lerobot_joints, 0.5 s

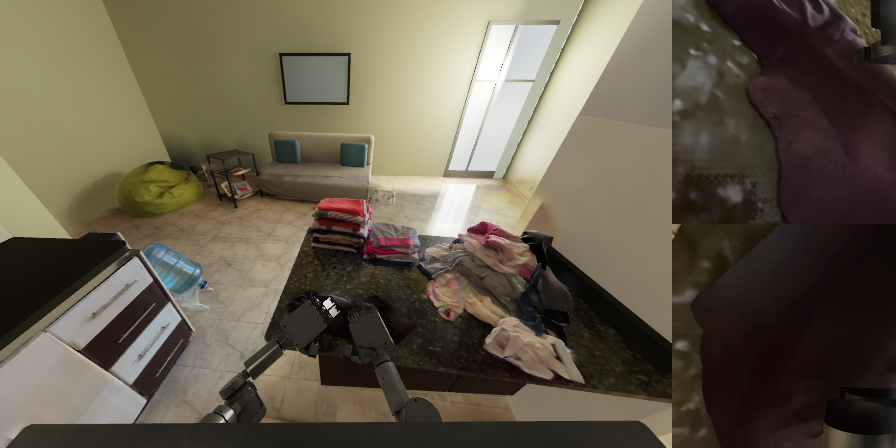R joints -108 105 -146 87 67 39 63, 427 -101 27, 25 -17 -95, -94 19 -28, 57, tips -59 -58 142, -73 -122 140, -50 -143 139, -5 -90 64. L joints -87 -99 -77 60 -126 -46 -9, 465 58 27, 30 0 -95, 88 -39 28, 59, tips -57 77 132, -67 141 127, -46 169 130, -11 105 32. Torso joints 129. Base. Camera 50 1 723, 83 0 -56, 0 -100 0
{"right_j1.pos": -108.5, "right_j2.pos": 105.2, "right_j3.pos": -146.1, "right_j4.pos": 87.1, "right_j5.pos": 66.6, "right_j6.pos": 39.2, "right_j7.pos": 63.1, "right_grip.pos": 46, "right_thumb_x.pos": -59.1, "right_thumb_y.pos": -58.1, "right_thumb_z.pos": 141.8, "right_index_x.pos": -72.8, "right_index_y.pos": -122.4, "right_index_z.pos": 139.6, "right_middle_x.pos": -50.1, "right_middle_y.pos": -143.0, "right_middle_z.pos": 138.9, "right_ring_x.pos": -5.5, "right_ring_y.pos": -89.9, "right_ring_z.pos": 64.0, "left_j1.pos": -87.1, "left_j2.pos": -98.6, "left_j3.pos": -77.3, "left_j4.pos": 60.2, "left_j5.pos": -125.7, "left_j6.pos": -46.0, "left_j7.pos": -8.9, "left_grip.pos": 45, "left_thumb_x.pos": -57.1, "left_thumb_y.pos": 77.5, "left_thumb_z.pos": 132.3, "left_index_x.pos": -67.2, "left_index_y.pos": 141.5, "left_index_z.pos": 126.7, "left_middle_x.pos": -45.8, "left_middle_y.pos": 169.0, "left_middle_z.pos": 129.7, "left_ring_x.pos": -11.2, "left_ring_y.pos": 105.0, "left_ring_z.pos": 32.4, "t1.pos": 129.0, "forward.pos": 0.0, "left.pos": 0.0, "turn_left.pos": 0.0}

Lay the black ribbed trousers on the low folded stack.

{"right_j1.pos": -109.0, "right_j2.pos": 106.5, "right_j3.pos": -144.8, "right_j4.pos": 86.4, "right_j5.pos": 64.4, "right_j6.pos": 38.1, "right_j7.pos": 64.5, "right_grip.pos": 48, "right_thumb_x.pos": -58.2, "right_thumb_y.pos": -58.1, "right_thumb_z.pos": 141.5, "right_index_x.pos": -72.4, "right_index_y.pos": -121.5, "right_index_z.pos": 139.2, "right_middle_x.pos": -50.0, "right_middle_y.pos": -142.8, "right_middle_z.pos": 138.9, "right_ring_x.pos": -5.5, "right_ring_y.pos": -89.9, "right_ring_z.pos": 63.9, "left_j1.pos": -87.5, "left_j2.pos": -99.0, "left_j3.pos": -77.7, "left_j4.pos": 58.8, "left_j5.pos": -126.2, "left_j6.pos": -46.8, "left_j7.pos": -8.0, "left_grip.pos": 47, "left_thumb_x.pos": -56.6, "left_thumb_y.pos": 79.2, "left_thumb_z.pos": 130.8, "left_index_x.pos": -67.0, "left_index_y.pos": 141.0, "left_index_z.pos": 126.5, "left_middle_x.pos": -45.6, "left_middle_y.pos": 168.5, "left_middle_z.pos": 129.7, "left_ring_x.pos": -11.2, "left_ring_y.pos": 105.1, "left_ring_z.pos": 32.2, "t1.pos": 129.0, "forward.pos": 0.0, "left.pos": 0.0, "turn_left.pos": 0.0}
